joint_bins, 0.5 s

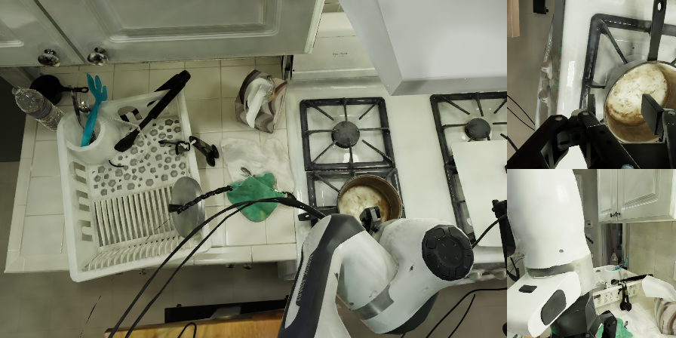R joints -27 -12 -24 -147 -1 143 35, 299 -349 190, 12 -3 -99, 99 11 11, 50. Camera 254 -98 975, 28 -2 -96, -8 -100 0

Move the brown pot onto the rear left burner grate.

129 157 128 129 169 159 134 133
